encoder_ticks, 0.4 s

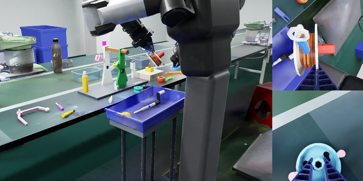R joints -17 -45 4 -73 160 -45 130, 469 -547 23, 61 -37 -71, -52 -85 0, 21. L joints -64 55 -50 -113 106 71 58, 253 -13 233, -25 -60 -76, -47 -61 64, 4. Camera -569 1004 473, 64 -69 -33, -73 -68 1
1854,1535,2098,1215,3863,1538,3529,21,1316,2672,1484,758,3255,2851,2711,4

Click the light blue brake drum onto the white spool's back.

1867,1513,2086,1156,3848,1491,3536,0,1316,2672,1484,758,3255,2851,2711,0
